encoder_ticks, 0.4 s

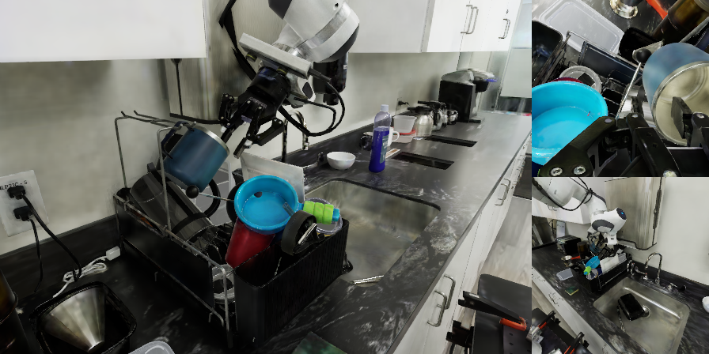R joints -7 14 1 -108 52 115 37, 635 96 298, 14 71 -69, 92 17 35, 33. Camera 254 534 465, 53 -77 -37, -83 -56 -1
1970,2206,2056,815,2644,3356,2473,33

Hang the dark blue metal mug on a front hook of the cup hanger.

1935,2088,2024,752,2611,3273,2475,77
